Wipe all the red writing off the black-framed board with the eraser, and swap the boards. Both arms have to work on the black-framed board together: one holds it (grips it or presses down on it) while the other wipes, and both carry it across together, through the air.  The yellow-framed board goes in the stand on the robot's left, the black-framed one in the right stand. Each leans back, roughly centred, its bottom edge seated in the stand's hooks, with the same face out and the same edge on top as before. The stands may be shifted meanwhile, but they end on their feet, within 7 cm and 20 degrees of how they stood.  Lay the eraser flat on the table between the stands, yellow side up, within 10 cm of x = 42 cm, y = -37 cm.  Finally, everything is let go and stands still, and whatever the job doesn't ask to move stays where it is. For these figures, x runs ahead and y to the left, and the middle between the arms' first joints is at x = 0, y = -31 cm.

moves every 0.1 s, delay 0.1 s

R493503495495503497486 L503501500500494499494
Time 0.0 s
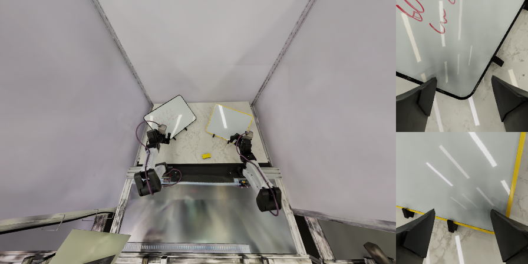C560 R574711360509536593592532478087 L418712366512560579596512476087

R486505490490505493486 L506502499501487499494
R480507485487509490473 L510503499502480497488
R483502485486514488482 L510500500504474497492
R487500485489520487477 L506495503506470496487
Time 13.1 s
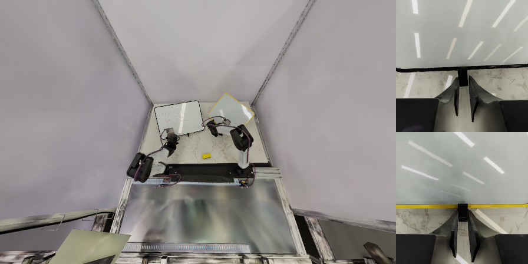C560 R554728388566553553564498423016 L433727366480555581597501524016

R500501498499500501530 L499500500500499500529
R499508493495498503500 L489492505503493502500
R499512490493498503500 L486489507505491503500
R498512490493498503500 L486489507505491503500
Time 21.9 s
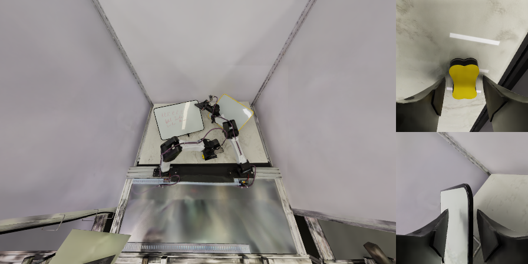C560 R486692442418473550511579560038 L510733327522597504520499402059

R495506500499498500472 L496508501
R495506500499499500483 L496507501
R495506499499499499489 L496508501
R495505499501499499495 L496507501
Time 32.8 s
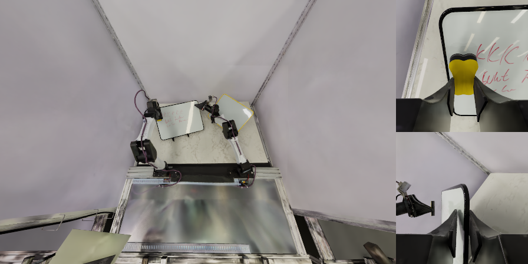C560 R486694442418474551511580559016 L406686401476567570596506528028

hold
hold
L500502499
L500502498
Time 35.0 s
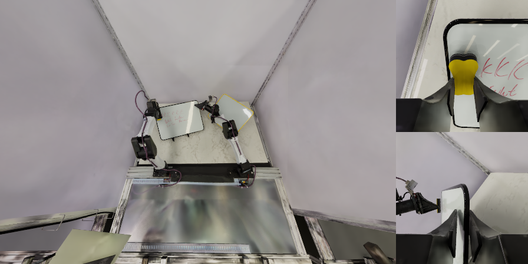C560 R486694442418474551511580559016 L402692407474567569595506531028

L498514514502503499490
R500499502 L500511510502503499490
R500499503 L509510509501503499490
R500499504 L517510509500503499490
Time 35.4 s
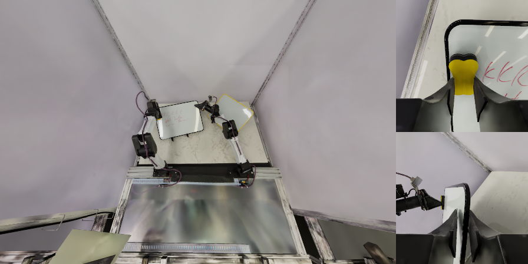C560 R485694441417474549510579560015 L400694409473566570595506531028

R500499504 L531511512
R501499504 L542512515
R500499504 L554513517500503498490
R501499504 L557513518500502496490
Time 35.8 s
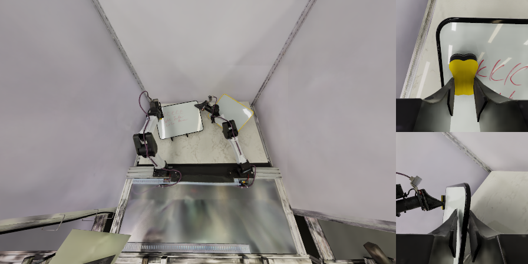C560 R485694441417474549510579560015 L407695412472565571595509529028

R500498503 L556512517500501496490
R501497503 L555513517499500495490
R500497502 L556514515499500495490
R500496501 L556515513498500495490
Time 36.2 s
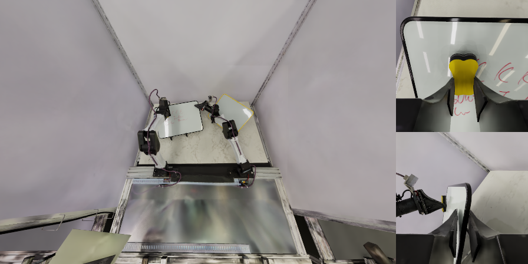C560 R485695442417475550511580558015 L419695417472563572595510529028

R500495500 L557518511497500495490
R500495500 L557519510496500495490
R500495500 L557521509495500495490
R500495500 L557523507495500495490
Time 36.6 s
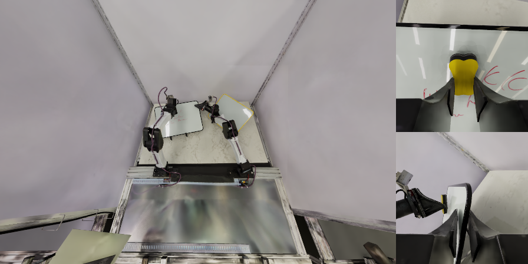C560 R485695442417476550512581558015 L435694422472561574595509529028

R500495500 L557525506494500495490
R500495500 L557527505494500495490
R500495500 L557531501493500495490
R500495500 L556536495493500495490
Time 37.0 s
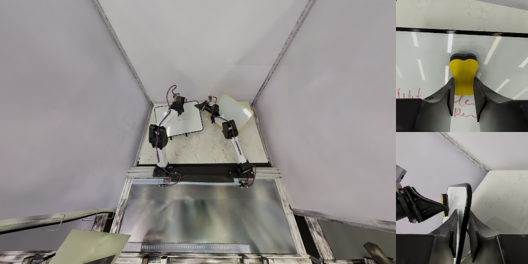C560 R486695442417476551512581557015 L447693426471560575595509530028

R500493499503500501500 L554543484493501495490
R500493499503500501500 L550549475492501496490
R499493499503500501500 L534552469491501496490
R499493499503500501500 L517553466490501498490
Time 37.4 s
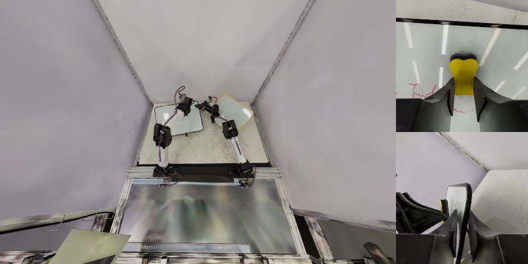C560 R486696442417476551511582557015 L460695425472558576595506530028

R499492499503500501500 L494548465489501498490
R498490499504501501500 L477543465488502499490
R498490500504502501500 L465539465487503501490
R499491501503502501500 L453535467487502502490
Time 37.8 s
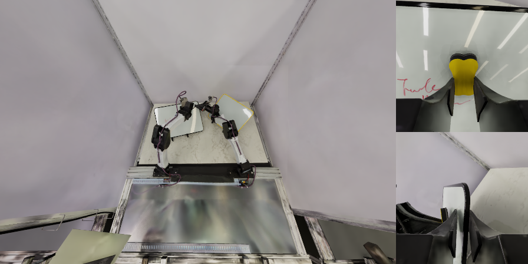C560 R486696441416476549510581557016 L462698419477558578596499529028

R500493503502502501500 L444531469487501504490
R503495505 L440529471487500506490
R506495506 L439526472488500507490
R509496506 L440524472489500507490
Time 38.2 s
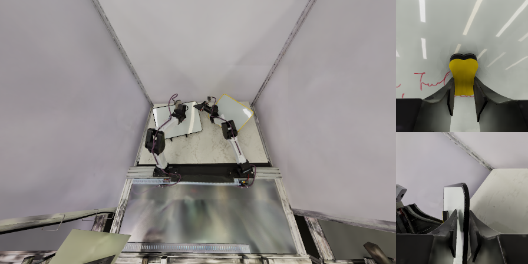C560 R483695440416475549509581558015 L450700413480560577596497528028

R509496506 L439523471489500507490
R509496506 L439521471490499507490
R508496505 L442520472491500506490
R505497503 L443519472491500506490
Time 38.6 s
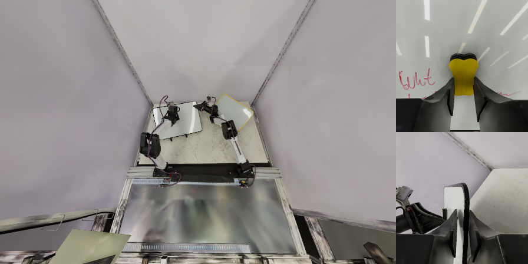C560 R483695440416475548509581558015 L435700409479562576596498528028

R506498503 L446517473492501505490
R506498503 L448516474492502505490
R505499503 L449516473492502505490
R505499503 L451516472493502504490
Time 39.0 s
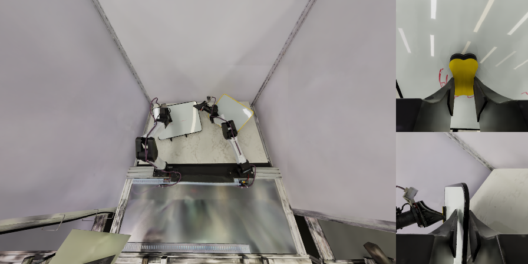C560 R483694440416475548509581559014 L418700403477563574596500529028

R505499503 L473524467493502504490
R505499503 L495531463494502503490
R505500503 L519534466494503502490
R505499503 L530535471494503501490
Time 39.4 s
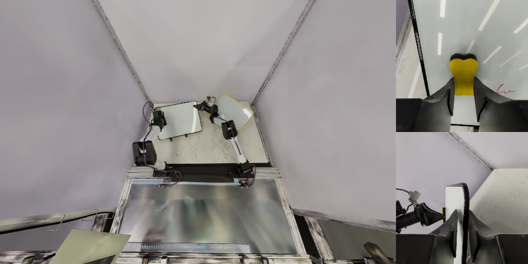C560 R482694440416474548509580559014 L410703397475563574595502531028

R505500503 L541529484494502501490
R504500503 L548526493495502499490
R501500502 L552521501495501497490
L549521504495500497490
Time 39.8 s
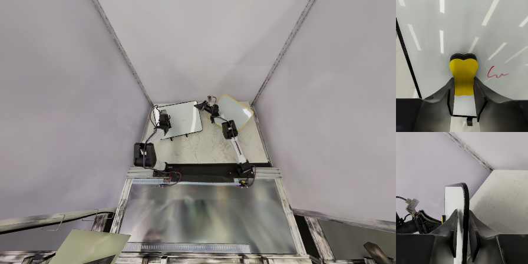C560 R484694441416474548509580560014 L420707393474562574596507528028

R498501500 L547516508496498497490
R496500499 L550514508496499496490
R494501498 L554515509497500495490
R493501497 L557515508497501494490
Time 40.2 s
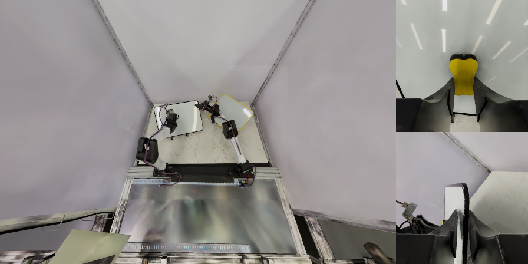C560 R486694442417474549510580560014 L432709397471562573595510529028

R493501496 L554515507497499495490
R494501497 L553515508496499495490
R496501499 L554515508496499495490
R496501499 L555515508497500494490
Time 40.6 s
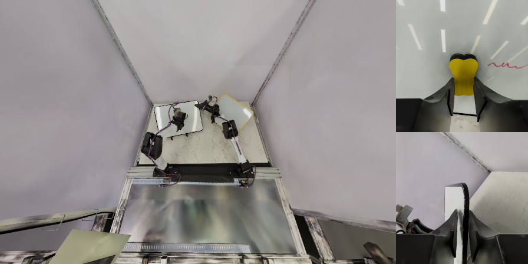C560 R486694442417474549510580560014 L447709400471562573595511529028

R497501499 L555516507497500494490
R497501499 L551517505496499495490
R497501499 L540517502496499495490
R497500499 L533517501496499496490
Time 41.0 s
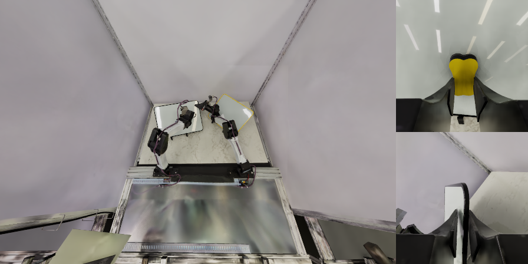C560 R486694442417474549510580559015 L463709405473562574596509528028

R497500498 L529517499496499496490
R497500498 L527516500496500497490
R497499498 L526516499496500497490
R497499498 L520515498496500498490
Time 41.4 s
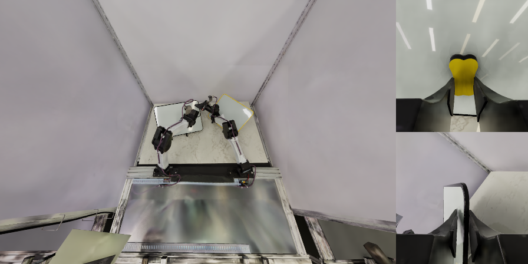C560 R486694442417474550510580559015 L469709406474563573596507528028

R498499498 L517515497496500498490
R498499498 L515514497496500498490
R498499498 L516514497496500499490
R498500498 L516514498496500499490
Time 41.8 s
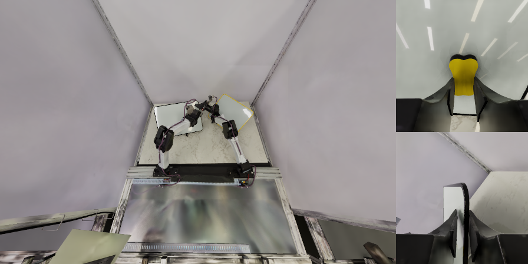C560 R486694442417474550510580559015 L472710406474563573596506528028

R498500498 L516514498496500499490
R498500499 L514514497496500499490
R498500499 L510514496496500499490
R498500499 L508514496497500499490
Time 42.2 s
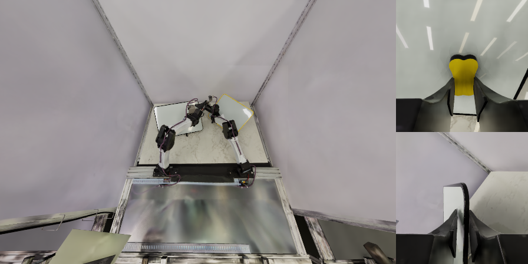C560 R486694442417474550510580559015 L475710407474563573596506528028

R498500499 L506514495497500499490
R498500499 L506514495497500499490
L500500500500500500490
hold
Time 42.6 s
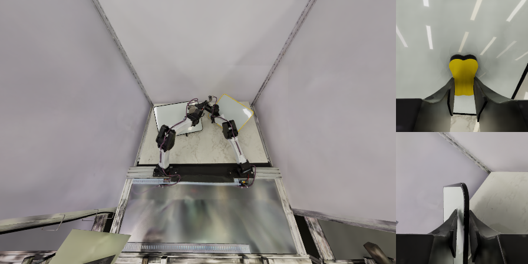C560 R485694442417474550510580559015 L475710407474563573596506528028

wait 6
L503490493
L505480487
L514476477496500499490
L521471469492500497490
R501502500 L528479468488499494490
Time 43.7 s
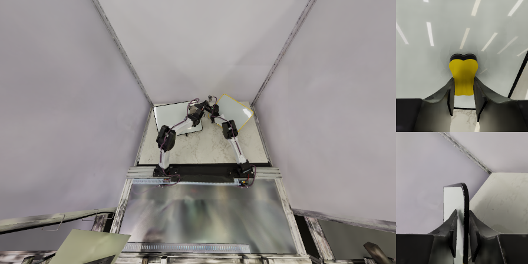C560 R485693442417473550510580560015 L478709404475566571596507527027

R502503501 L530494466483499492490
R502503501 L521509470482499495490
R502503501 L521523467479499496490
R502503501 L524524466479499496490
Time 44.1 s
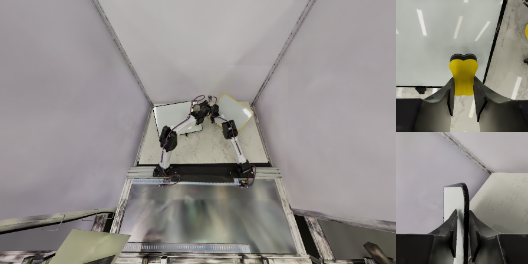C560 R485693441417473549510580560015 L488705398480574564597503526027

R502503501 L528517468481499495490
R502503501 L532514467481500493490
R502502501 L532515466479500493490
R502502501 L525514469481499494490
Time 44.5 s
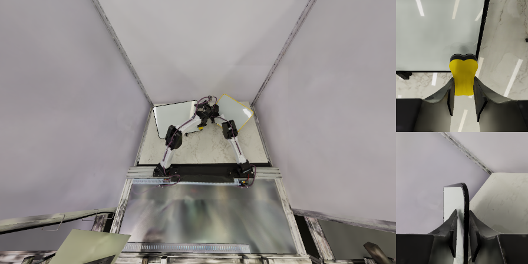C560 R485693441417473549510580560015 L497712392484585551597503525027

R502503501 L526517469479499494490
R502502501 L526520466476498494490
R501502501 L523521470479498495490
R501502501 L516524473482498496490
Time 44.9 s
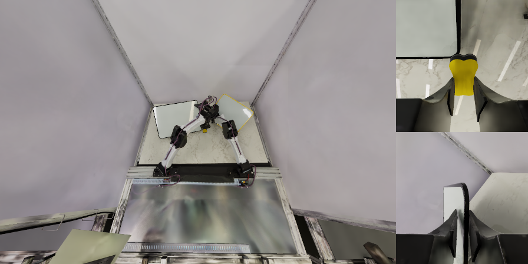C560 R485693442417473549510580560015 L506718387491593535597500525027

R502502501 L505524476487499499490
R501502501 L501521482491499499490
R501501501 L499522487494499500490
L499516490496499500490
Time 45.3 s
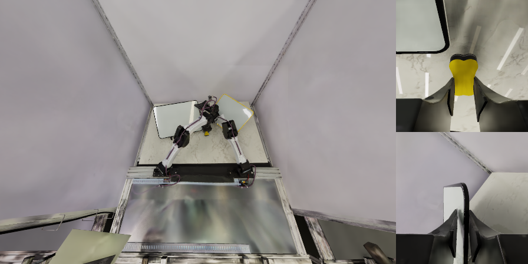C560 R485694442417474550510580559015 L509726382492597524597502525027

L500507493
L501502495
L499501494
L498500493
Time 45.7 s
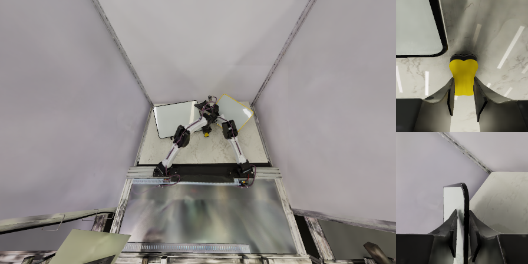C560 R485694442417474550510580559015 L509729382493597524597501525027

L498500492
L498500493
L499498494
L499497496
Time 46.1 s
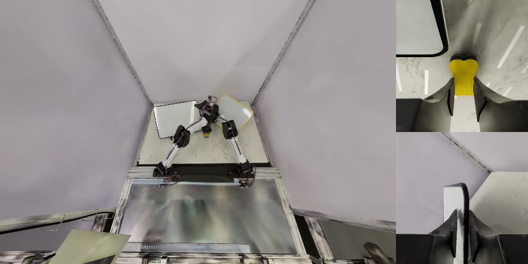C560 R485694442417474550510580559015 L509730381492597522597502526027

L499496497
L499496498
L499496499
L499496499
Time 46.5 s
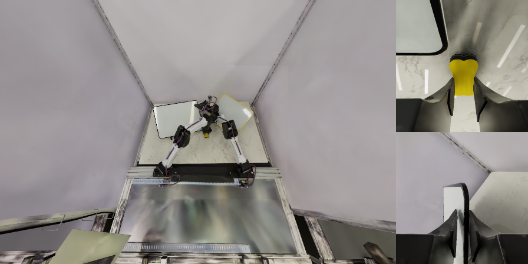C560 R485694442417474550510580558015 L509731381492597522597502526027

L500495500
L500495500
L500495501
L501495501
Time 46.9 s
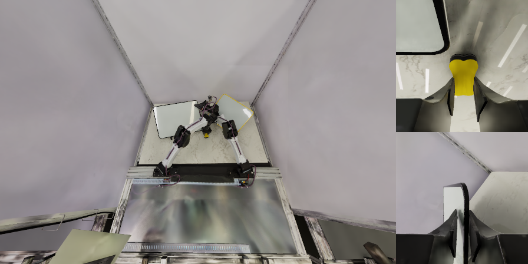C560 R485694442417474550510580558015 L509731380492597521597503526027

L501495501
L501496502
L501496502
L501496502
L501496501
L501497501
hold
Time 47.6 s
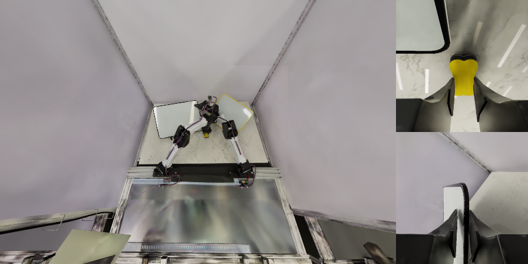C560 R485694442417474550510580559015 L509730380492597522597502526027

hold
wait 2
L500505501500500500536
L500505501501500500536
L500505501500500500533
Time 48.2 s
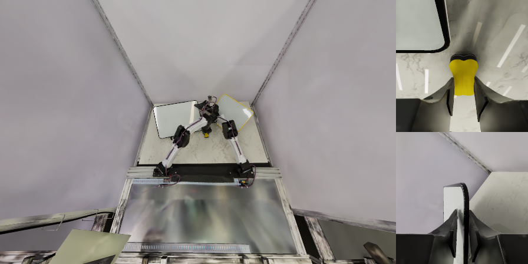C560 R485694442417474550510580559015 L509729380492597522597502526059

L499505500
L500504500
L499504500
L499504501
L499504500
L500504500
L500504500
L499504500
L500504500
L499504500
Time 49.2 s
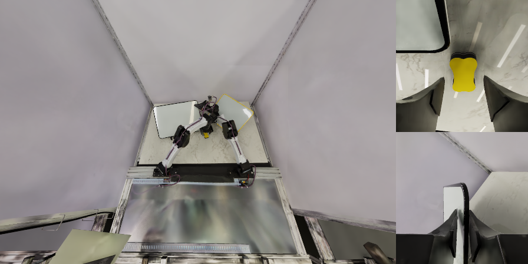C560 R485694442417474550510580559015 L509730380492597522597502526062

L500502501
L500502500
L500502500
L500502500
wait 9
L499491500
L499480500
L488465502502500496500
L476454503504500493500
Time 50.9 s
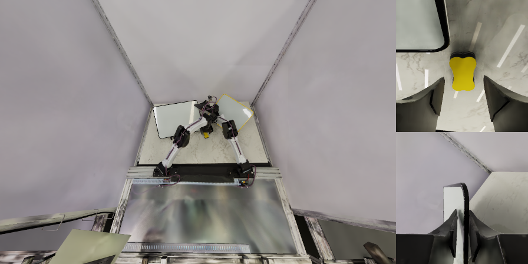C560 R485694442417474550510580559015 L509728381493597522597501526062

L462458501506501489505
L456456507510501485505
L457458514514501481500
L477469516513502483500
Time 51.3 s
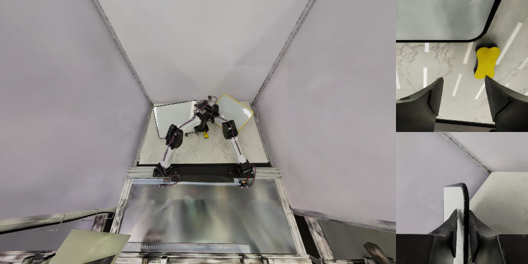C560 R485694442417474550510580559015 L496720378498597522596496527066

L480477515513504484500
L479482513513505485500
L468483508513506485500
L475477511512505487500
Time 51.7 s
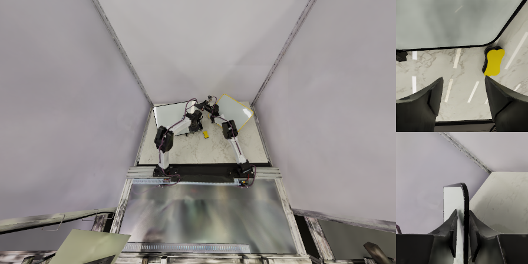C560 R485694442417474550510580559015 L486717379510595529595482526066

L476471515515505486506
L477472514517506486506
L468478507516507486500
L474480507514506489500
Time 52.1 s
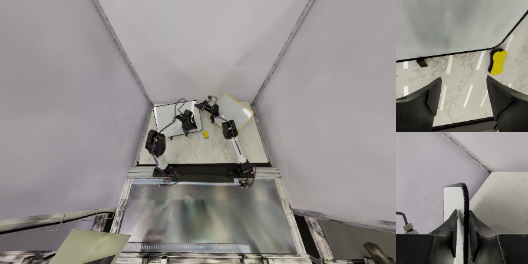C560 R485694442417474550510580559015 L476713381520590538592470523071

L475475511517506490500
L476475510518507490500
L468478506519507490500
L473479508516505492500
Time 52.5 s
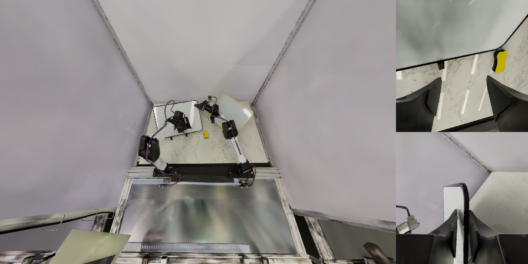C560 R485694442417474550510580559015 L465709381528584546590460519071

L473476510518505492506
L474476509519505492506
L467478505520505492505
L473479506517504494500
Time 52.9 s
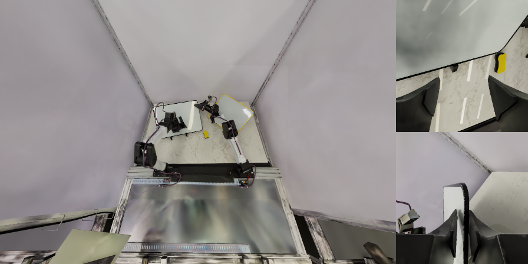C560 R485694442417474550510580559015 L454706382533577555586452515077

L475476508519504495500
L475476508520505495500
L466478504521504494500
L472479505518503496500
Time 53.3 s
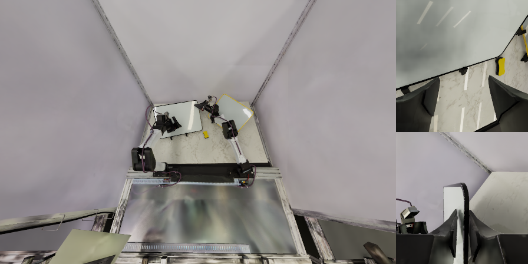C560 R485694442417474550510580559015 L443703383536568564583446511077

L474477505520503496506
L474477505521503497506
L466478503522502496500
L472479504519501498500
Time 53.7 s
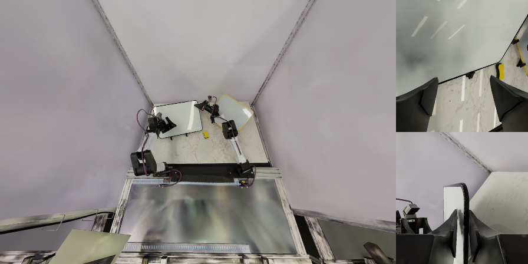C560 R485694442417474550510580559015 L432700383536558573580441508083

L474478505521503498500
L473479504522503498500
L464479502523502497500
L471481502519502499500
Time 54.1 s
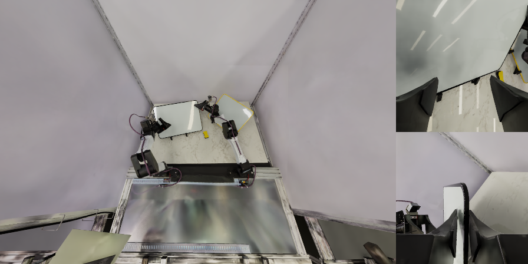C560 R485694442417474550510580559015 L419698383533545583576436504083

L474482504520504499500
L473488504521506498500
L464495502521505496500
L462501502520506496500
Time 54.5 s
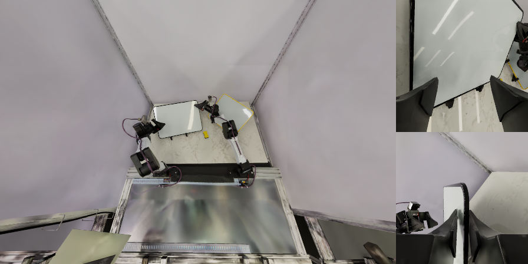C560 R485694442417474550510580559015 L409696384533533589575434497083

L471499503520509497500
L481496503519511499500
L486495501517511500500
L491492499515509501500
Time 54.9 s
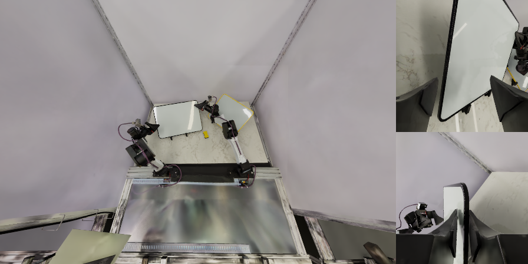C560 R485694442417474550510580559015 L398701386535520591570429488083

L494492499513508501500
L495493499511507501500
L495495498509507501500
L494497498507506501500
